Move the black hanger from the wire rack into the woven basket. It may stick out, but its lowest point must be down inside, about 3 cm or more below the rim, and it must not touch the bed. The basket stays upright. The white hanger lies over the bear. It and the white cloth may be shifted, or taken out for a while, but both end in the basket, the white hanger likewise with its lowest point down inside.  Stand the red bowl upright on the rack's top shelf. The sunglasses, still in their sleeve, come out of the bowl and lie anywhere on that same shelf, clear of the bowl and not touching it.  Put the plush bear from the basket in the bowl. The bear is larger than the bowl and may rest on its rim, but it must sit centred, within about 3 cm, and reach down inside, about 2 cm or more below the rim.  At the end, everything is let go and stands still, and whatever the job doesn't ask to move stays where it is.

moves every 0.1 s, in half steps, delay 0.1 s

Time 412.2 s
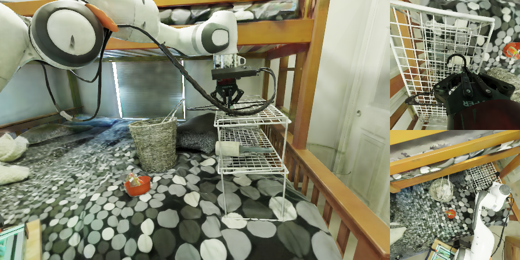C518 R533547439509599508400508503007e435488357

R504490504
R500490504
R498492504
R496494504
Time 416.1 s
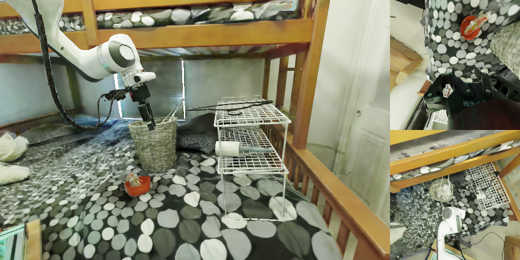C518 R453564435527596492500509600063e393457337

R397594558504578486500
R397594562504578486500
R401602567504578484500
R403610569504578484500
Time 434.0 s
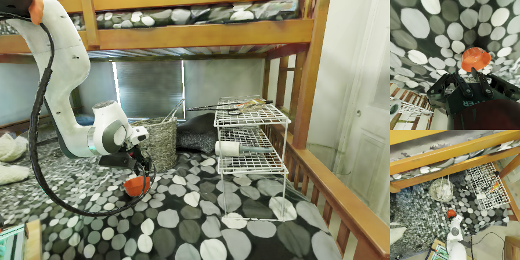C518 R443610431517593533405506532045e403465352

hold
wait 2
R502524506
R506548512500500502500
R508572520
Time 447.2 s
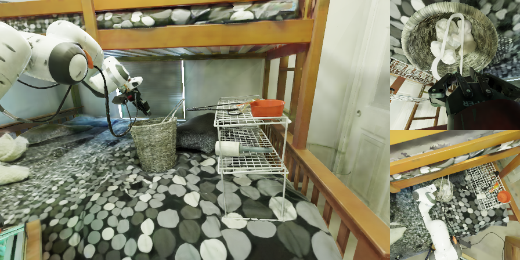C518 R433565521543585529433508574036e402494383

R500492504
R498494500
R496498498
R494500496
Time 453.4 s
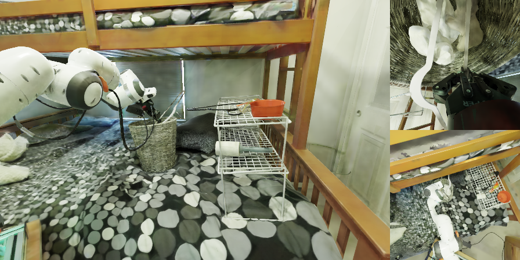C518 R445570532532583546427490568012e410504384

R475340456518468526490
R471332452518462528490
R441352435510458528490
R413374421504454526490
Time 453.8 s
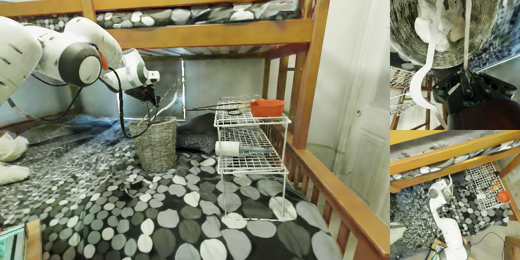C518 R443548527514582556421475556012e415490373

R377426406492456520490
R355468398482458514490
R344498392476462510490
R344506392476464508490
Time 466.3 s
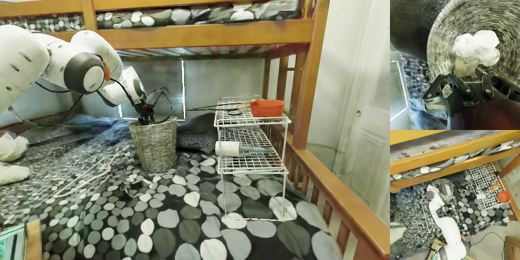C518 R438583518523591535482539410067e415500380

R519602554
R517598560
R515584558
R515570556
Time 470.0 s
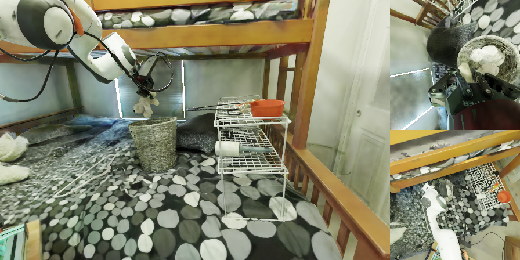C518 R446534510539576552467564431035e407473361

R550458357533560534490
R546460363533560536490
R542458365533560536490
R540456367533560536490
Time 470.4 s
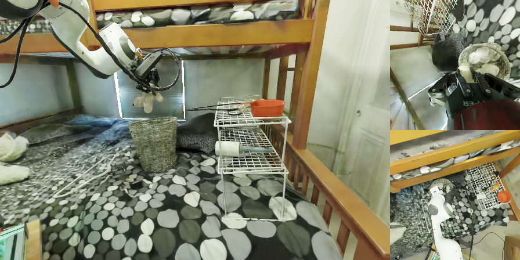C518 R454529495540576552437563456035e402463349

R538454369535560537490
R540454371535560537490
R542456373535560537490
R546456377535560535490
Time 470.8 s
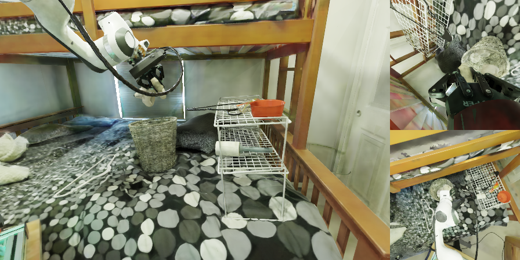C518 R461524480539576552415551488035e396458339

R550458381536562533490
R554460387536562531490
R556462391536562531490
R562464397538562531490
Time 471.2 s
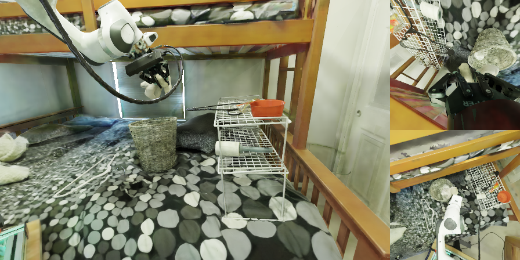C518 R469519467540576552408533523035e391455331

R565464401538564529490
R571466405536564527490
R573466409536566527490
R577468415536566525490
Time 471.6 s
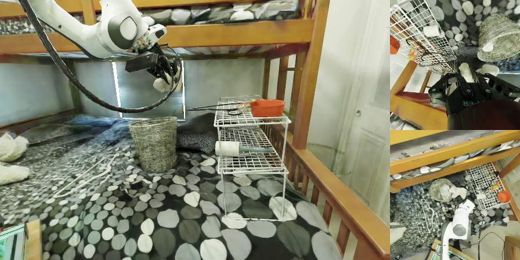C518 R480515455544574551417511555035e388454327

R581468421536566525490
R585472425536566523490
R589472429534568522490
R595470433534568522490
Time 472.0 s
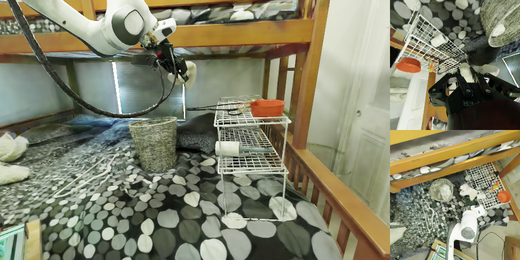C518 R493512446549573547441488580035e388454325

R599466435532568520490
R603468440530568520490
R605472444530568522490
R607474446530566522490
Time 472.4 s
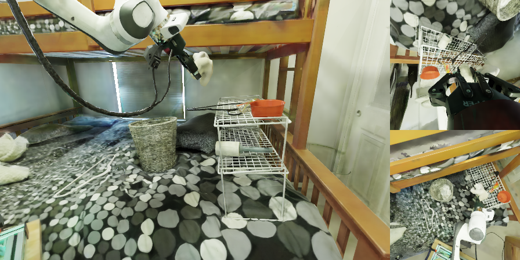C518 R506509437554573542474467591035e391454326

R609474446530566522490
R611474446528568522490
R613474444528568522490
R617478444528568522490
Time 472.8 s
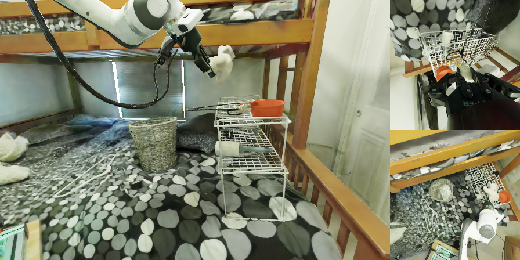C518 R521507429556575535511452587035e397455327

R623482444528568522490
R627502448524562518490
R631520452522554514490
R615540466514536508490
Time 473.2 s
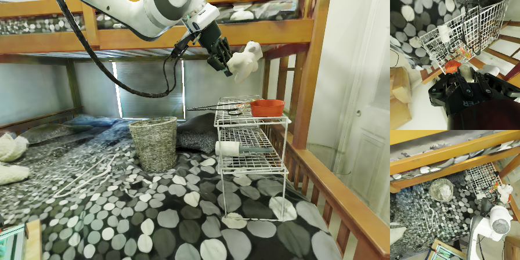C518 R536507421556578528543444571035e406458330

R598554475506522502490
R572546485500512498490
R554530491500506494490
R536506493500504492490
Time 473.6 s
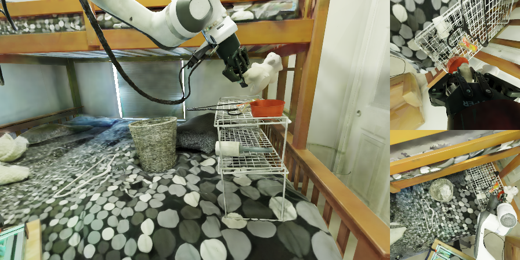C518 R547517419554580526551444565035e415462333

R526490492500504492490
R518482488498504492490
R516480488498502492490
R514484486498502492490
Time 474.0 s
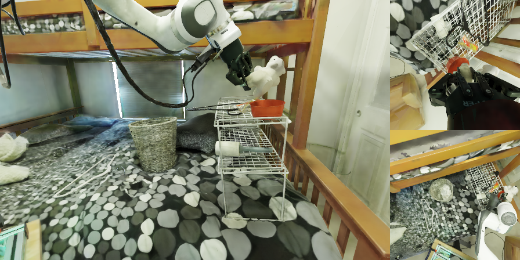C518 R548518420554580526551444565035e417463334

R514486486498502492490
R512490488498502492490
R508492490
R502496494
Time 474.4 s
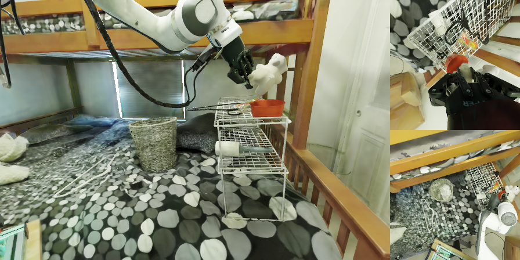C518 R550516418557578525550443565034e417463334

hold
R496502498
R494502500
R494502498
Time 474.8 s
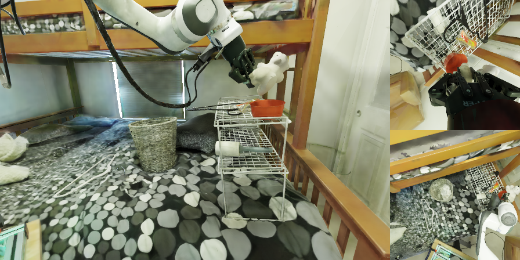C518 R551516418558578525550442565034e417463333

R494502498
R494502498
R494500498
R496498498
R496498498
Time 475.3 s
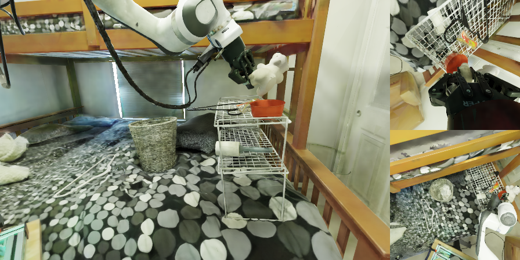C518 R551516418558578525550442565034e417463333

R496498498
hold
hold
hold
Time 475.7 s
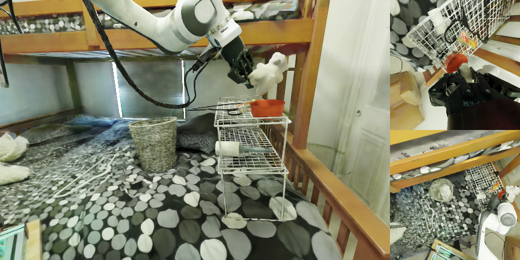C518 R550516418558578525550442565034e416463333

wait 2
R500512498494494500490
R498522496488486500490
R494538492482478500490
R494548490476470498490
R496556492480474498490
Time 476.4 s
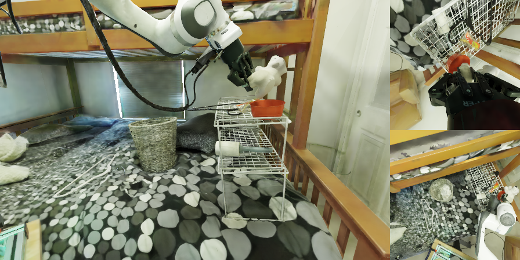C518 R549520417556580523545447572034e416462333

R498560496484478498490
R500554500490486498490
R504546504494490498490
R508530506496492498490
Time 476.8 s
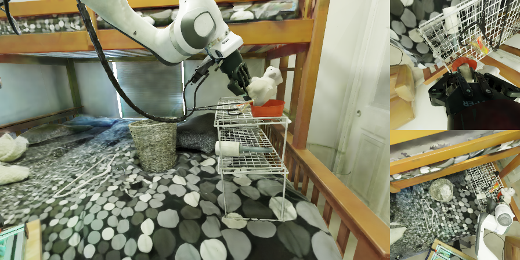C518 R547528416555581523541451577034e417463333

R510516506498494498490
R512508506
R512504504
R512504504
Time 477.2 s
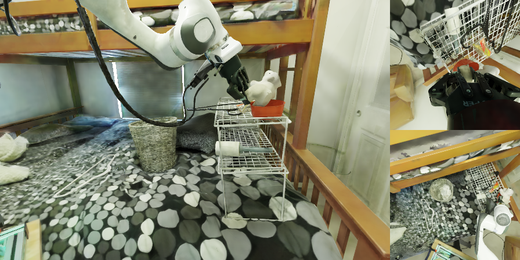C518 R547530416555581523540451577034e417463333

R512504504
R512504504
R510504504
R510502504
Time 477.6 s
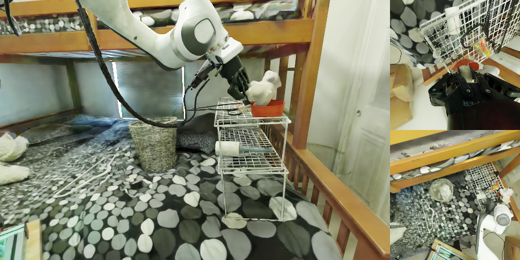C518 R548530416555580523538451578034e417463333

R508500504
R506498502
R504498502
hold
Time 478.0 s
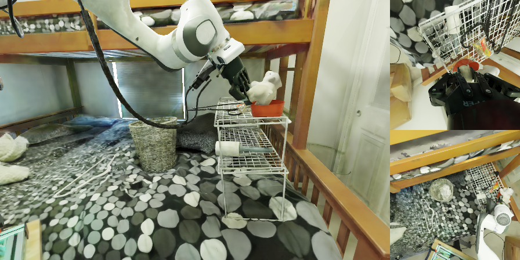C518 R549530416555580524538451579034e418463333

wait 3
R496500498
R496500498
R496500498
R496500498
R496500500
hold
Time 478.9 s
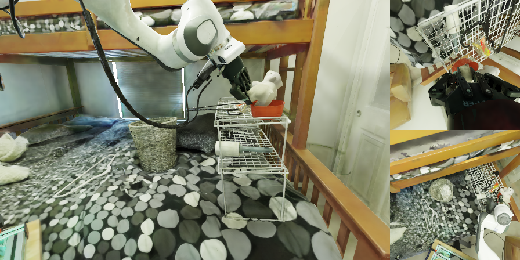C518 R549530416555580523538451579034e418464334

hold
hold
hold
R498500500500500500520
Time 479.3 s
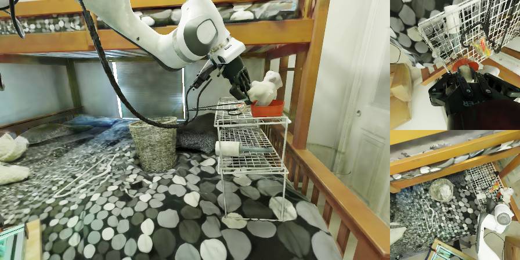C518 R549530416555580523538451579034e418464334

R498500500500500500520
R498500498500500500520
R498500498500500500512
R486480492
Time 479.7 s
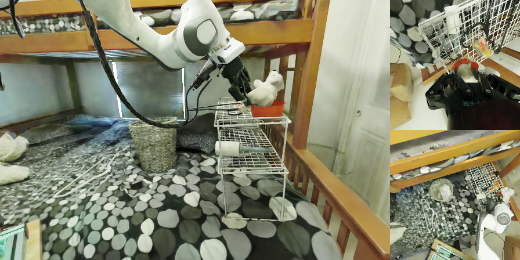C518 R549530417555580523538451579054e418463333

R472462488
R450434481
R430414475
R406426507496494500478
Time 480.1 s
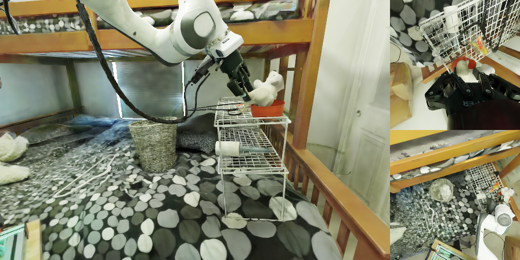C518 R546522415556580523538451579054e414461332

R387446538492488498478
R385490586488484494482
R390526616486480492493
R404550633484482490500
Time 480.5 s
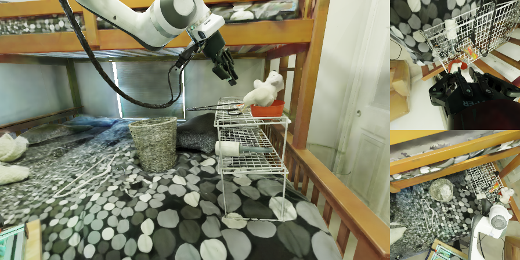C518 R531514425556579523530454584032e406458332

R414558637484482490500
R426558641484482490500
R434556645486482490500
R444554651488484488500
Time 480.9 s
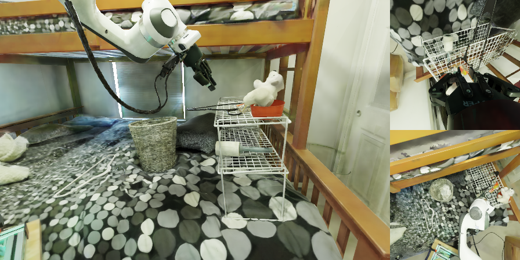C518 R516522445558579522518462591033e406460338

R450554655488484488500
R462556647490486490500
R472558640492488492500
R488552618494492492500
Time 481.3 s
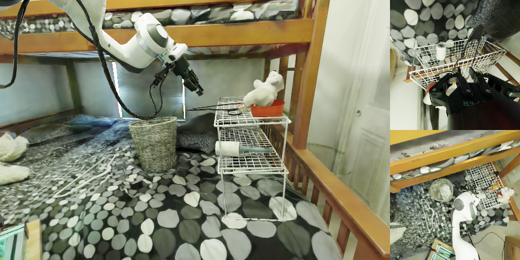C518 R506530465560577522507468594033e410465347

R497546602496494494500
R505536580498496494500
R507528562
R511516540
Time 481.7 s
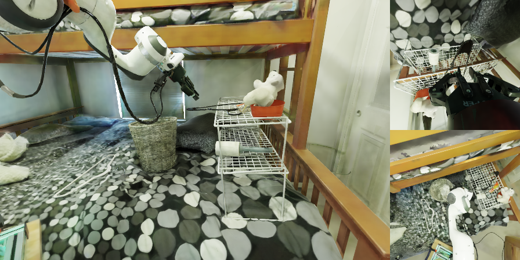C518 R503536477561577522502471596033e413471355

R514510526
R512506516
R512504510
R508506510
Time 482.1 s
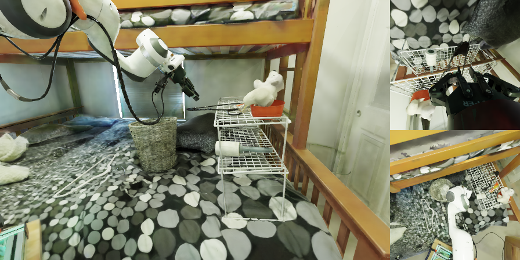C518 R504536479561576522502471596033e414473357

R508508508
R506508508
R504508506
R502504506
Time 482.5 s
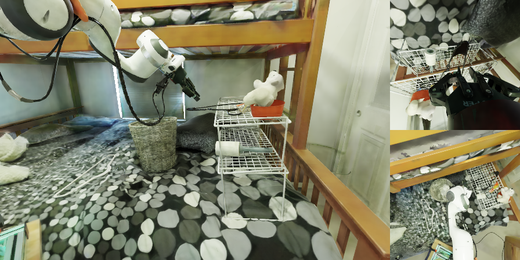C518 R505537480562576522503470595033e415474358

hold
hold
hold
hold
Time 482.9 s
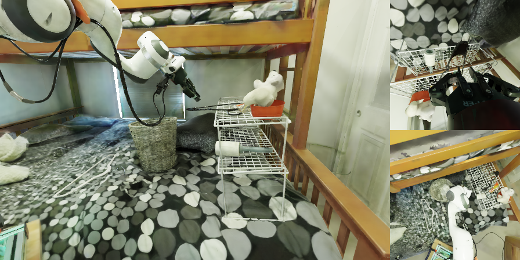C518 R505537480562576522503470595033e416475359

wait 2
R512516508
R526532520
R540548529498498502500
R550560533
R552558531
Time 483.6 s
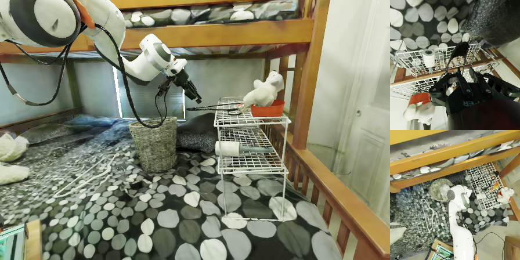C518 R508542482561576521504470595033e418478361

R548550529
R540534527
R530522522500494498500
R520508518500494496500
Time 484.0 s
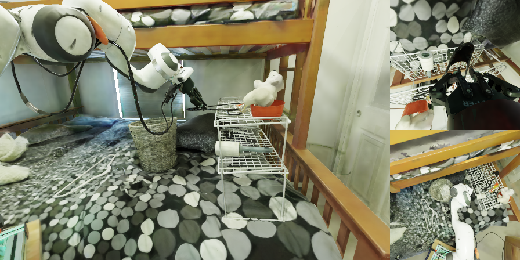C518 R514550484561577520505471595033e421484365

R514500514500494496500
R508496510500494498500
R506496508500494498500
R506498506500494498500
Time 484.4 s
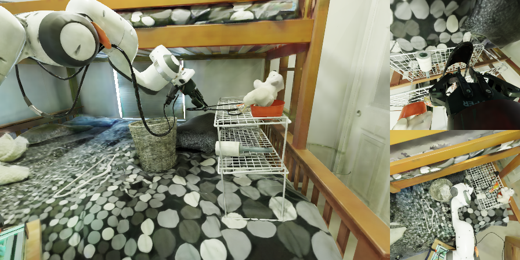C518 R514550486561576521505470595033e422486366

R506500506500494498500
R504500504500494500468
R504500502500496500468
R502500502500498500471
